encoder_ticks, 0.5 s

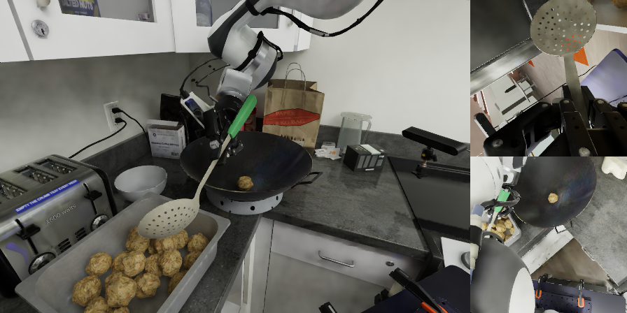R joints -12 32 20 -96 31 74 155, 437 209 274, -75 52 -41, 3 -59 -81, 17. Camera 47 362 492, 80 -39 -46, -44 -90 1
1912,2407,2276,951,2400,2895,3812,17

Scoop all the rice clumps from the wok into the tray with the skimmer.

1915,2398,2270,941,2403,2898,3809,0
